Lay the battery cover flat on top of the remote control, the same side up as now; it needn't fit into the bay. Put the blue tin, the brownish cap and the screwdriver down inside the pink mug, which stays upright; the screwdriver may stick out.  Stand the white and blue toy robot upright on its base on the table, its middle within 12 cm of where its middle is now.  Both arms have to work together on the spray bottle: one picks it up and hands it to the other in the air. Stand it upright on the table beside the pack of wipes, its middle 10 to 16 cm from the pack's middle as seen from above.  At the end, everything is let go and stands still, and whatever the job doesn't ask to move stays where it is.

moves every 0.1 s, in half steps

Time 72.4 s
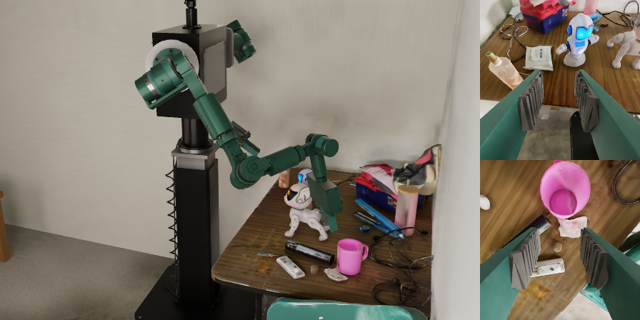C520 R576690619524597506526500403038e504626571 L522679771579557479475500403031e435605843 E500548

B511516520
B511516520
B511516520
B510516520
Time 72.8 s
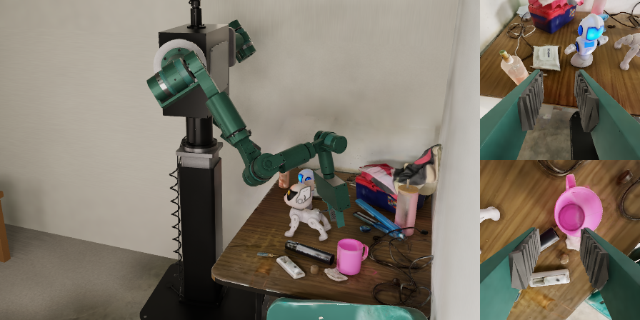C520 R583690626524597507530500405038e512626576 L523679776580557482479500402031e434605845 E500548

B510515520
B510515520
B510515520
B511515520
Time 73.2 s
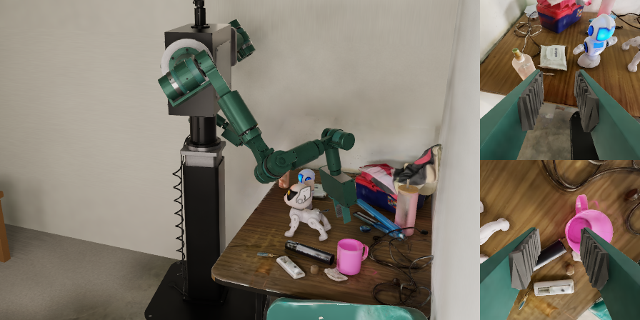C520 R589690634523597508533500406038e521626581 L524679781581557485482500402031e432605847 E500548

B511516520
B511516520
B511516520
B510516520
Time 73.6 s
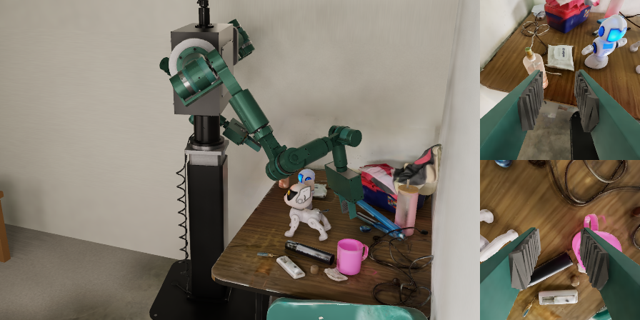C520 R595690642523597509537500407038e529626587 L525679787581557488486500401031e430605849 E500548

B510515519
B510515520
B510515520
B511516520
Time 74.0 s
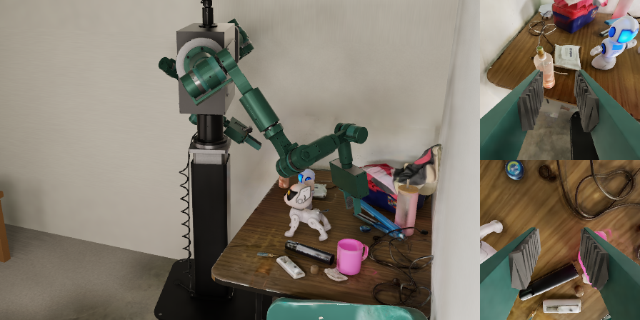C520 R601690650523597510540500408038e537626592 L525679792582557491490500401031e428605850 E500548

B511516520
B511516520
B511516520
B510515520
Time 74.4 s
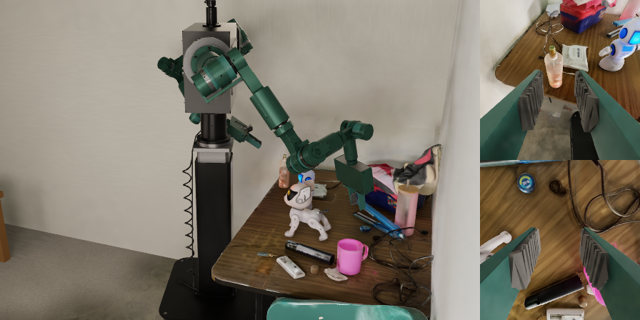C520 R606690658522597511543500410038e544626598 L526679797582557494493500400031e427605852 E500548

B510515520
B510515519
B511515520
B511515520
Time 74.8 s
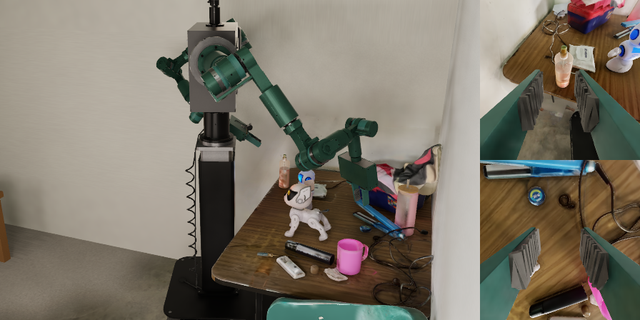C520 R612690667522597512547500412038e552626604 L526679803582557498497500400031e425605854 E500548

B508511514
B505507509
hold
hold
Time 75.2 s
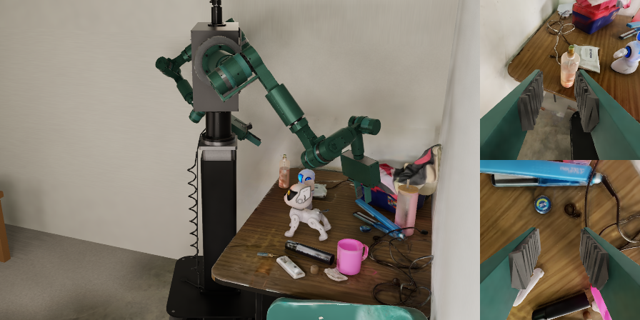C520 R615690672522597512549500413038e556626608 L526679806582557499499500400031e423605855 E500548

hold
hold
hold
R506514508500500498524
R510528516502500496524
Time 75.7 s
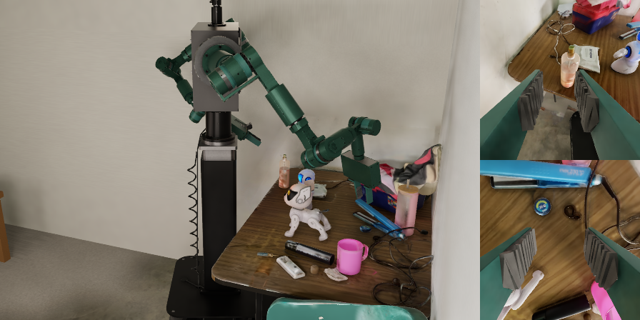C520 R616692673523597512548500413052e556627610 L526679806582557499499500400031e423605855 E500548

R518550532504500494516
R524568542504500492505
R528582550506500492500
R528592554506500492500
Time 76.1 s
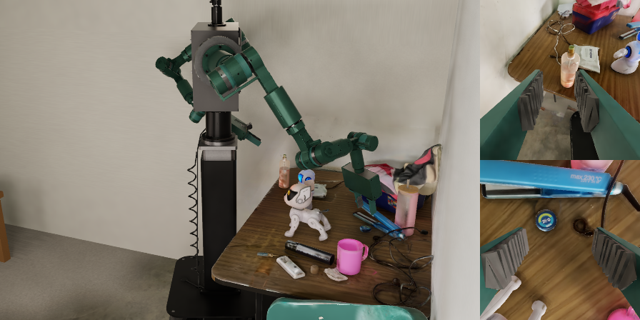C520 R621705680527595515549500413062e553631617 L526679806582557499499500400031e424605855 E500548

R522584546504500494500
R516572534
R510550520
R506532516
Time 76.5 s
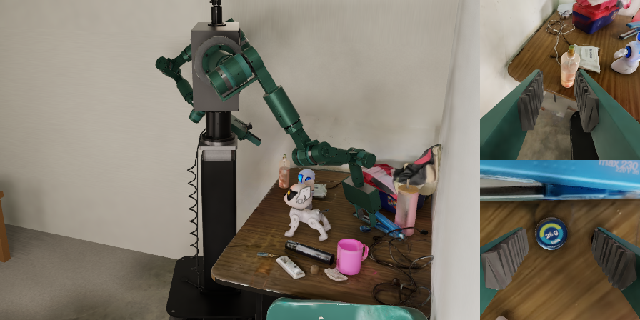C520 R624720687530594516549500413062e552632628 L526679806582557499499500400031e423605855 E500548

R504516508
R500504502
hold
hold
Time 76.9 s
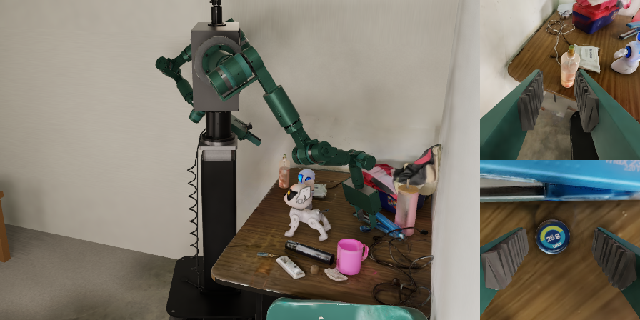C520 R625722688530594516549500413062e552632630 L526679806582557499499500400031e423605855 E500548

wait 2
R500508510
R498518520
R498524516
R500526506
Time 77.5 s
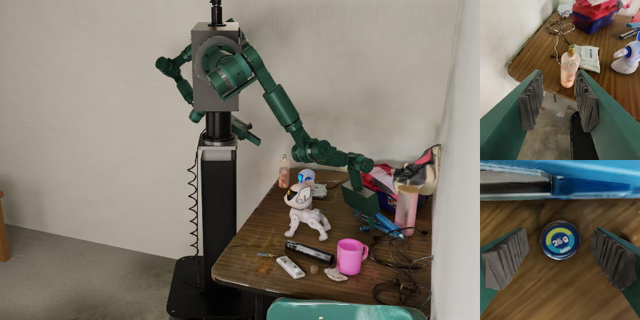C520 R624726690530594517549500413062e552631634 L526679806582557499499500400031e424605855 E500548

R500522502
R500516500
R500512500
R500508500
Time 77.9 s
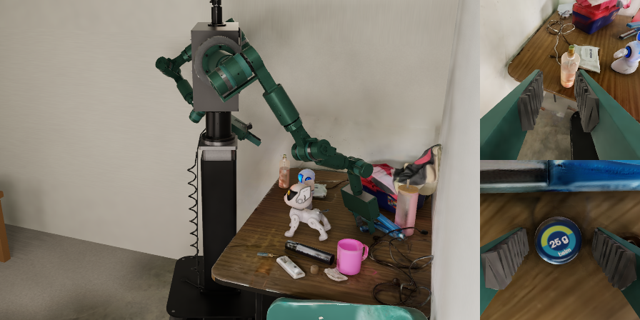C520 R624730690530594516549500413062e552631636 L526679806582557499499500400031e424605855 E500548

hold
hold
hold
hold
R500500500500500498468
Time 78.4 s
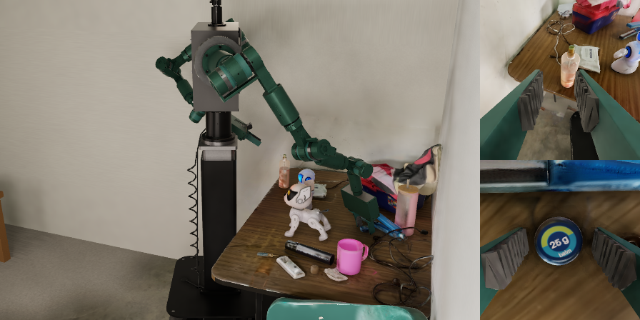C520 R624730690530594516549500413062e552631636 L526679806582557499499500400031e424605855 E500548

R500500500500500498468
R500500500500500500477
R500500500500500500487
R500500502500500500487
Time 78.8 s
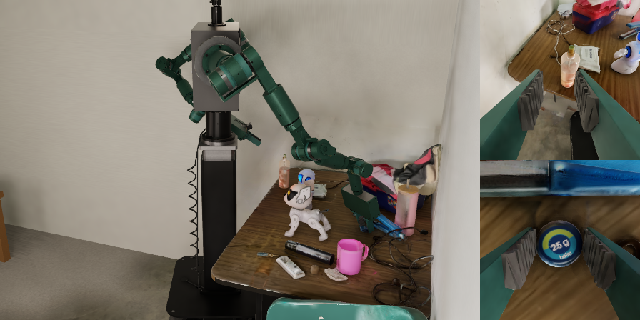C520 R625730690531594517549500413044e552631636 L526679806582557499499500400031e424605855 E500548

R500500500500500500487
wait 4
R500482500
R500462500500502502490
R500432498498502506490
R500410500496502508490
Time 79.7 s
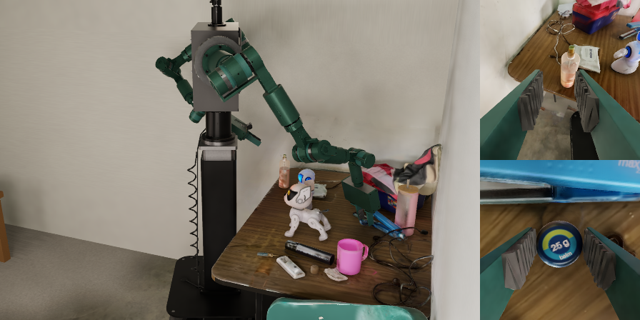C520 R624722690528595516548500412044e552631633 L526679806582557499499500400031e424605855 E500548

R496398486494504510490
R488394472494504510490
R476418442494504510490
R465444418494506512490
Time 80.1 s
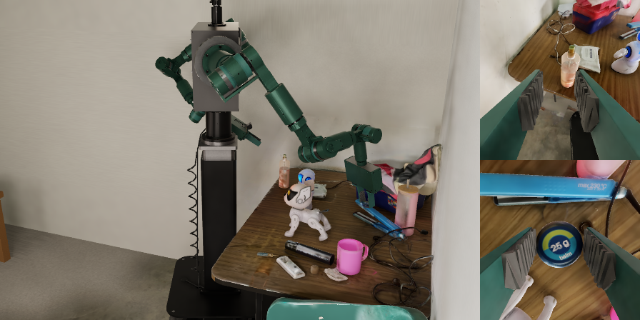C520 R621700682521597511545500411044e556629624 L525679806582557499500500400031e423605854 E500548

R453474396494506512490
R449490388494504510490
R445500380494504510490
R447500382494506510490
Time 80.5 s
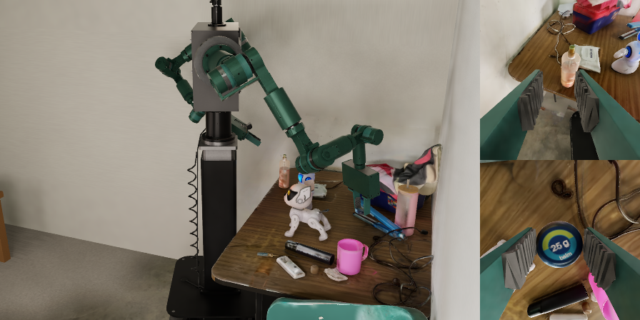C520 R610698660514599506542500409044e551630606 L525679806582557500500500400031e423605854 E500548

R447500382494506510490
R447500384496504510490
R447500382494504510490
R447500382494506510490
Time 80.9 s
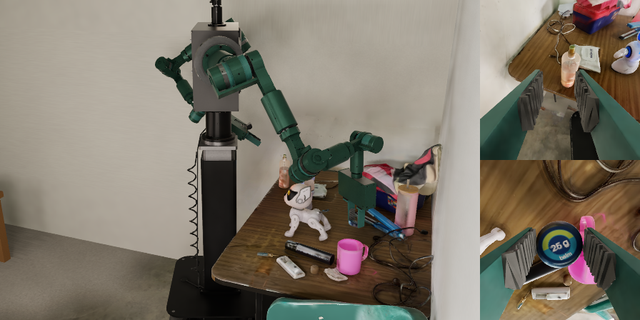C520 R601698639508600503539500408044e545629589 L525679806582557500500500400031e423605854 E500548

R454510400496504510490
R460522416496504508490
R474524444496502506490
R484522464
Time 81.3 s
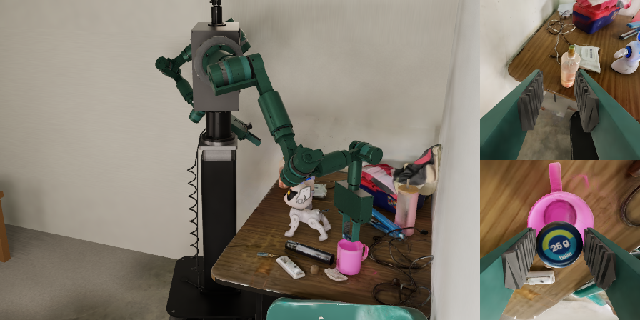C520 R592701620501600499537499407044e538627577 L525679806582557500500500400031e423605854 E500548

R494510486
R498502496
hold
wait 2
R506508506
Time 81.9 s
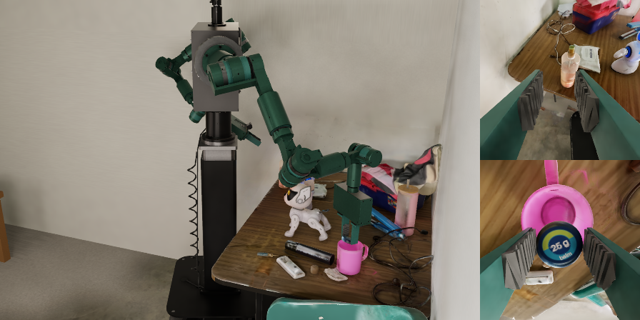C520 R591703619501600499537499407044e536627576 L526679806582557499499500400031e423605855 E500548

R514516512
R510524510
R504532504
R500542500
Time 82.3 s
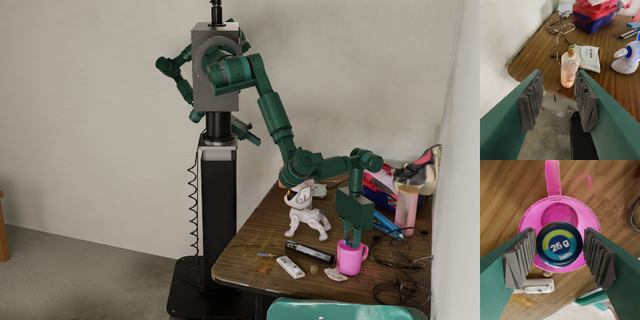C520 R593708620501600500537499407044e537629579 L526679806582557499499500400031e423605855 E500548

R498550500
R498556502
R500560502
R500548500
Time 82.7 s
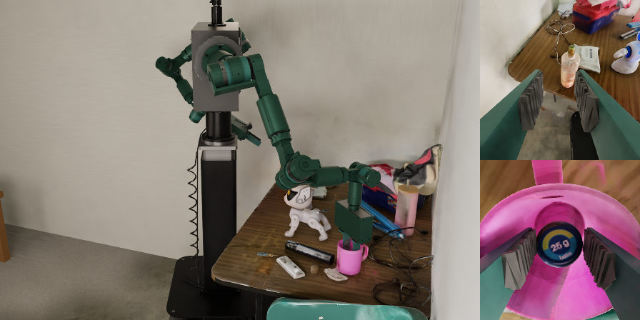C520 R593720620501600500537499407044e535632583 L526679806582557499499500400031e423605855 E500548

R498536500
R500518502
R500506502
hold
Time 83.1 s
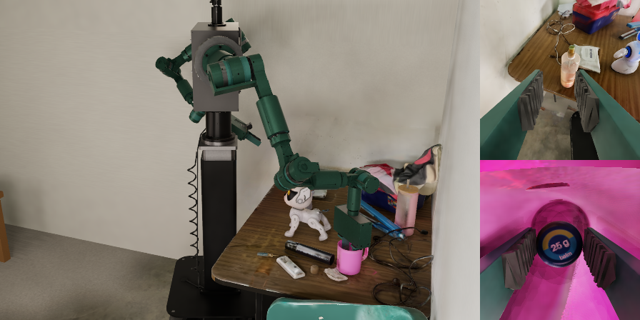C520 R593724620501600500537500407044e534634585 L526679806582557499499500400031e423605855 E500548

hold
hold
R500500500500502502514
hold
R500498500500500500496
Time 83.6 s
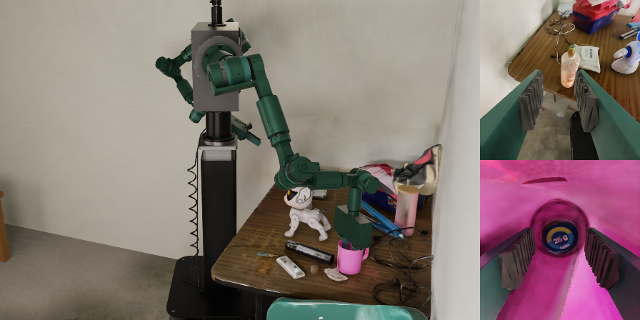C520 R593724621501600500536500407047e535634585 L526679806582557499499500400031e423605855 E500548

hold
hold
hold
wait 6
R500500500500500500495
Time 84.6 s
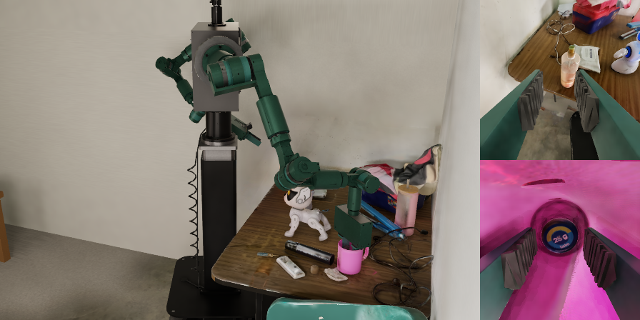C520 R593724621501600500536500407044e535634585 L526679806582557499499500400031e423605855 E500548

R500500500500500500495
hold
hold
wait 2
R500480500
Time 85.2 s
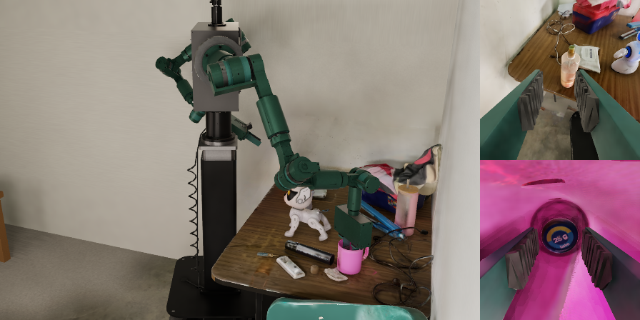C520 R593723621500600500537500407041e535633584 L526679806582557499499500400031e423605855 E500548

R500458500
R502432500
R502414500
R500416498
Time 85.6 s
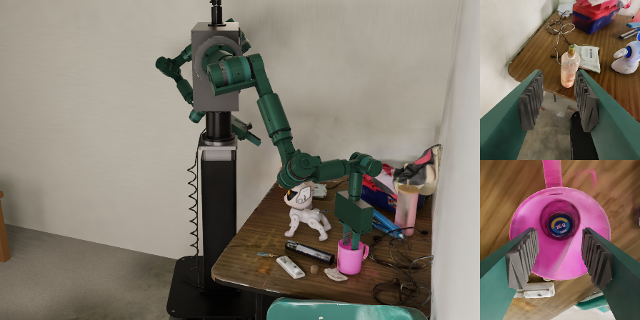C520 R593709621500600500537500407041e536630580 L526679806582557499499500400031e423605855 E500548

R498424498
R474452494
R454480492
R418502486
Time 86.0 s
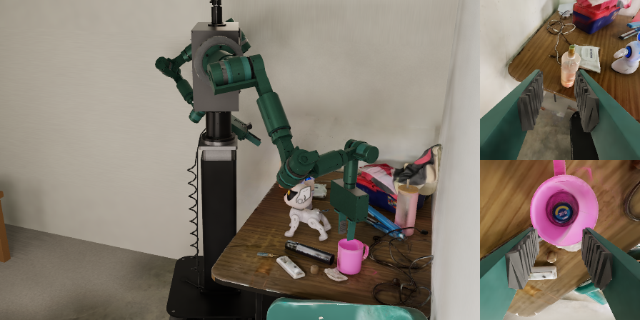C520 R586700620501600500537499407041e533628575 L525679806582557500500500400031e423605854 E500548

R396512483
R398542482
R412566484
R438582488
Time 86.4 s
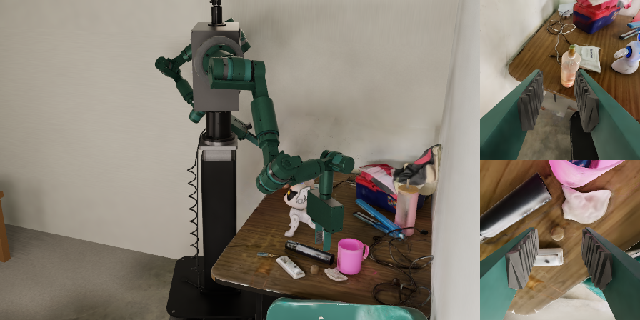C520 R569708617501600500537500407041e521628567 L525679806582557500500500400031e423605854 E500548

R458590492
R476568498
R484546500
R494522500
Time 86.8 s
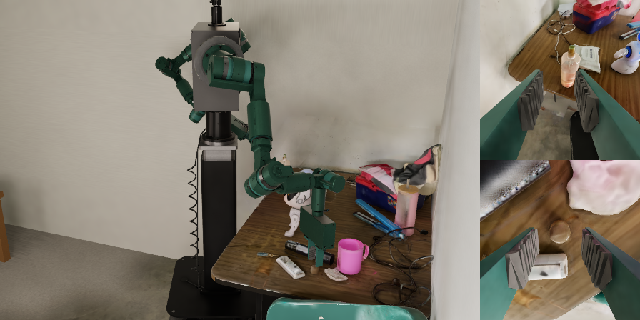C520 R563722616500600500536500407041e513632570 L525679806582557500500500400031e423605854 E500548

R498504500
hold
hold
R502514500
R506528500
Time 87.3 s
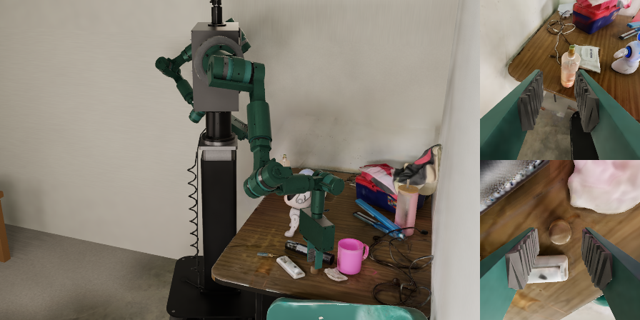C520 R563725616500600500536500407041e512633571 L525679806582557500500500400031e423605854 E500548

R504528500
R500524500
R500512500
hold
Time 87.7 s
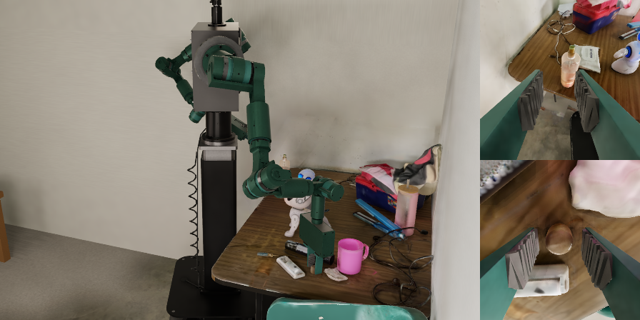C520 R563729616500600500536500407041e512634572 L525679806582557500500500400031e423605854 E500548

hold
hold
hold
R498500500500500500471
R500500500500500500471
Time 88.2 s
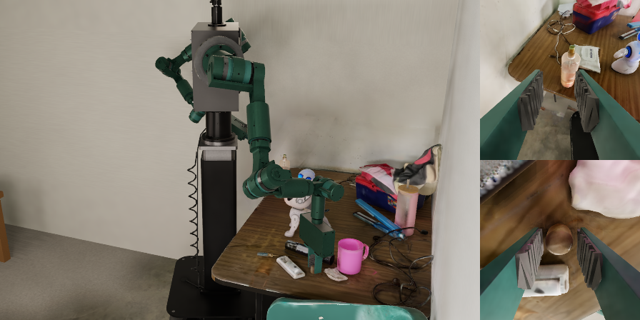C520 R563729616500600500536500407028e512634572 L525679806582557500500500400031e423605854 E500548

R500500500500500500480
R500500500500500500489
R500500500500500500489
R500500500500500500489
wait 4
R500476500
R500454500
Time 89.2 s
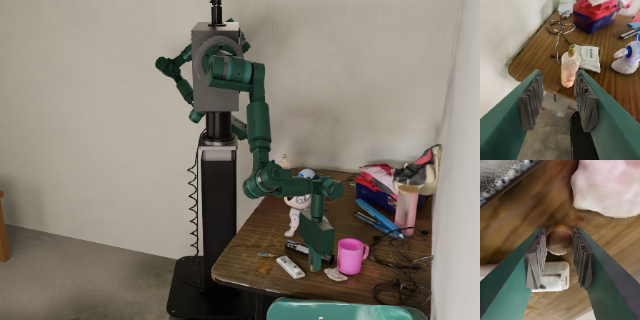C520 R563726616501600500537500407024e512633571 L525679806582557500500500400031e423605854 E500548

R500420500
R500394500
R514396500
R528408500
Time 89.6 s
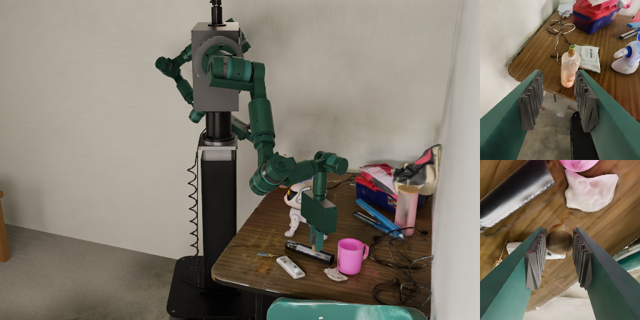C520 R564706617500600500537500407024e518628567 L525679806582557500500500400031e423605855 E500548

R568440508
R598468513
R608490519
R608502519
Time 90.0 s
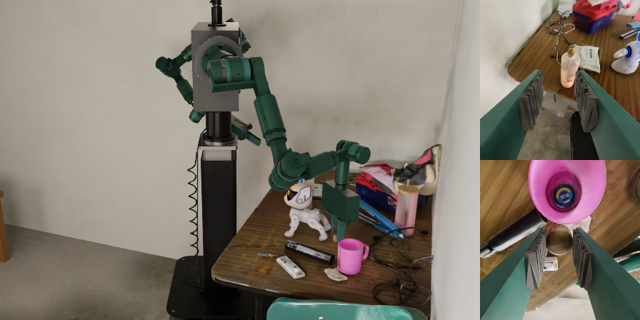C520 R581700618500600500536500407024e529628572 L526679806582557499499500400031e424605855 E500548

R578510515
R550510510
R522506504
R506500502
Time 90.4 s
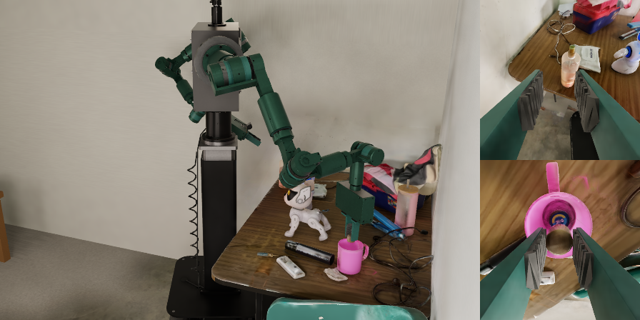C520 R593702620500600500536500407024e537629579 L525679806582557500500500400031e423605854 E500548

hold
hold
R500514502
R500526502
R500532502
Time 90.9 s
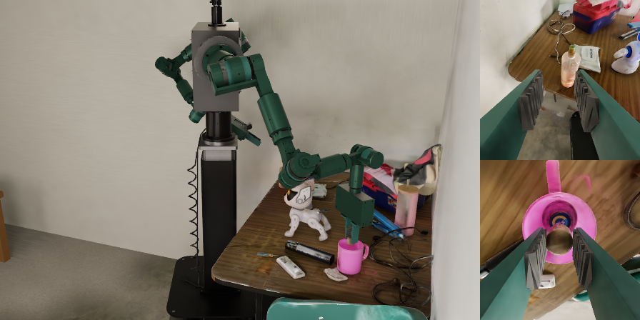C520 R593704621500600500536500407024e537630580 L525679806582557500500500400031e423605854 E500548

R500532500
R500542500
R498550500
R498556502
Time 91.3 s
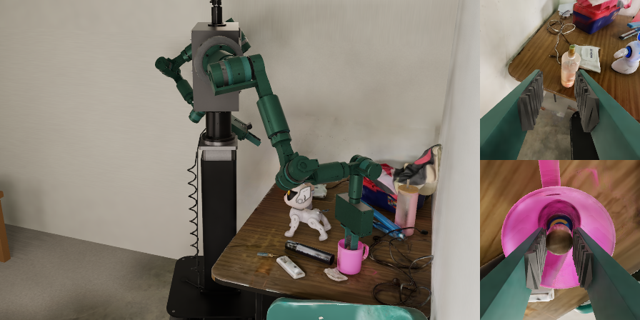C520 R593714621500600500536500407024e535633583 L525679806582557500500500400031e423605854 E500548

R500558502
R498546502
R498534500
R500518500
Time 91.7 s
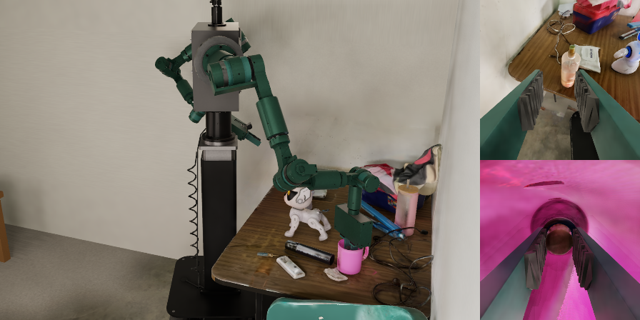C520 R593723621500600500536500407024e534635586 L525679806582557500500500400031e423605854 E500548

R500506500
hold
hold
hold
R500500500500500500514
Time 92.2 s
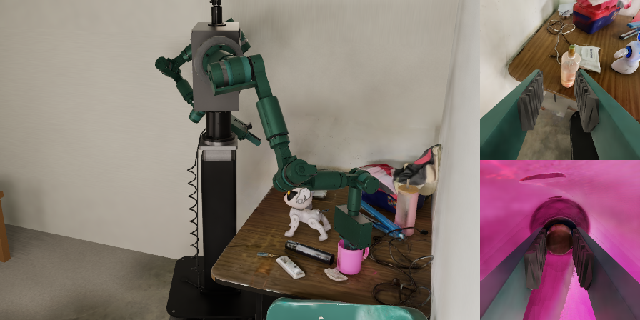C520 R593724621500600500536500407027e533635587 L525679806582557500500500400031e423605854 E500548

R500498500500500500510
hold
hold
hold
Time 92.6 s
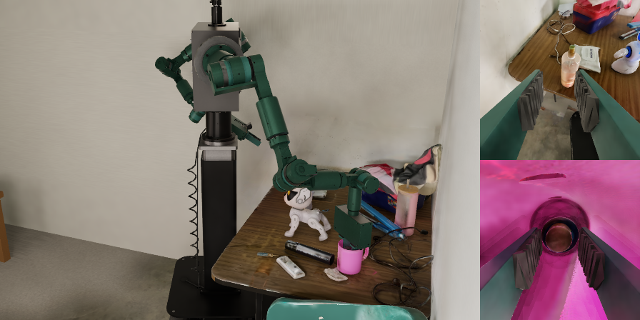C520 R593724621500600500536500407034e533635587 L525679806582557500500500400031e423605854 E500548

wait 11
R500482500
R500462500
R500436500
R500418498
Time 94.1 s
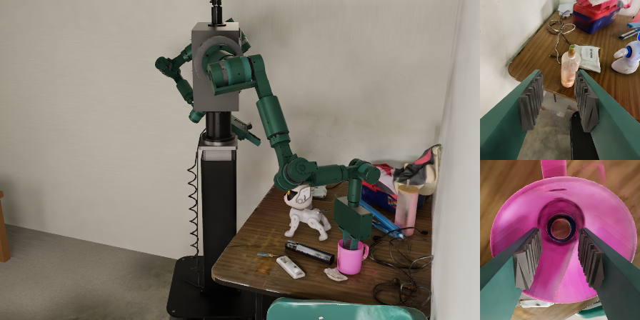C520 R592716621500600500537500407034e534634584 L525679806582557500500500400031e423605854 E500548

R502416498
R500420498
R482446504500504492500
R464472510500510486500
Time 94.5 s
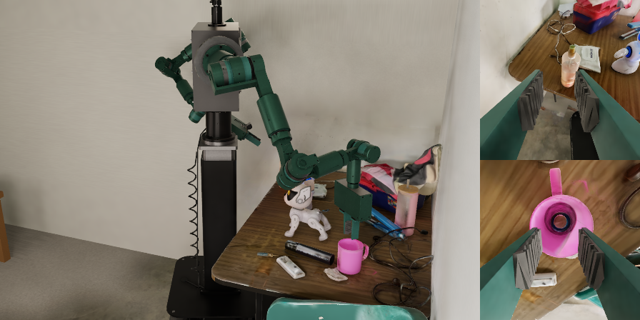C520 R593700622504600500535498406034e535630579 L525679806582557500500500400031e423605854 E500548

R432492518502516476500
R410500524504522468500
R386506526504526464500
R378506522502528460500
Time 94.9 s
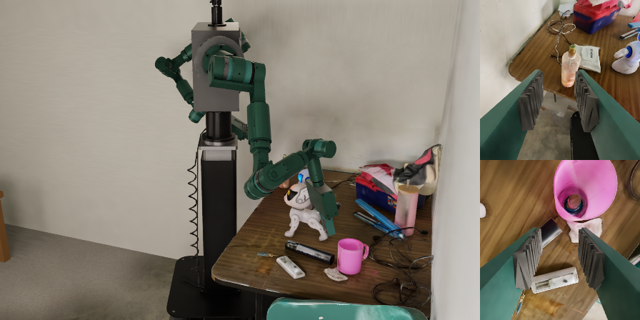C520 R576699627526597499519494402034e513635574 L525679806582557500500500400031e423605854 E500548

R422504518502516476500
R412502503500520468500e670380458
R376506507502528458500e598472529
R358518521504530450500e495558570
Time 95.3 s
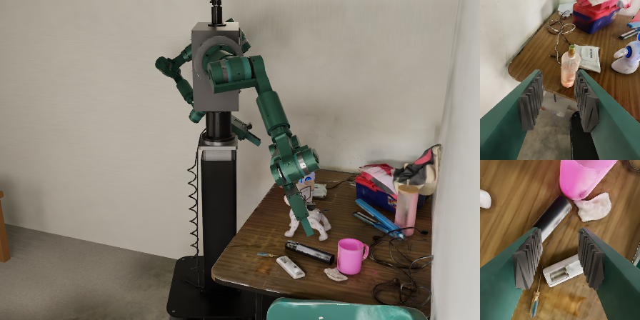C520 R557703632544589493500492400034e527624569 L525679806582557500500500400031e423605854 E500548

R360526541508528446500e406606588
R364548550510522456500e360606588
R376566544506518468500e352580580
R410570530502512482500
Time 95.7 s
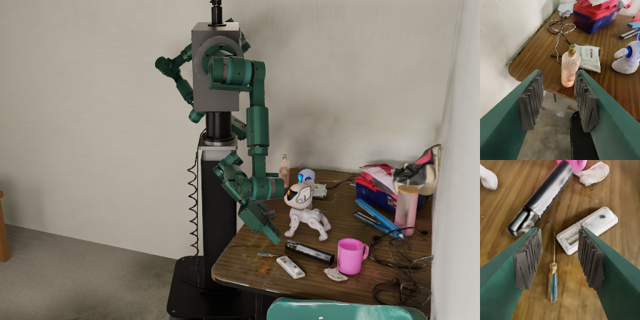C520 R532714639566574488483498401034e506641584 L525679806582557500500500400031e423605854 E500548

R432566524502508488500
R456548514502506492500
R470532510
R488516506
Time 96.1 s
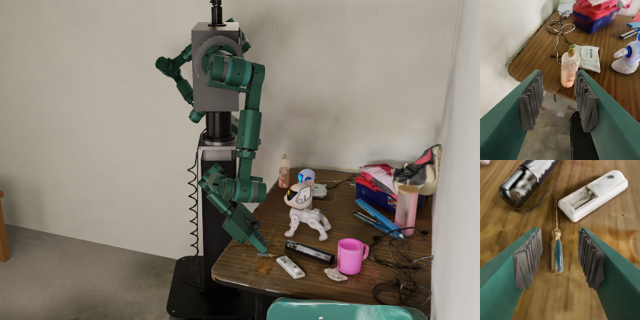C520 R523723641569571486480500402034e495645592 L525679806582557499500500400031e423605854 E500548

R498504502
hold
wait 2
R506510504500496498500
R510522508500490498500
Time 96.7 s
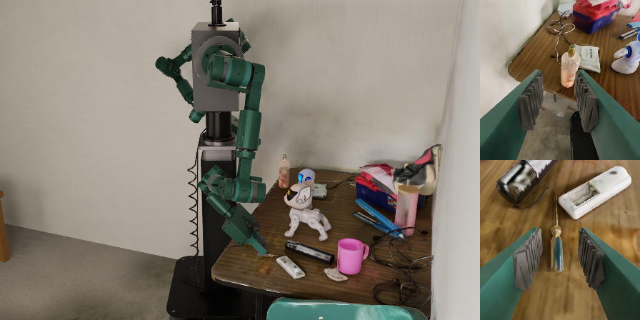C520 R524724641569571486481500402034e495645592 L525679806582557499500500400031e423605854 E500548

R506522506500494500500
R502518502
R500512500
R500508500
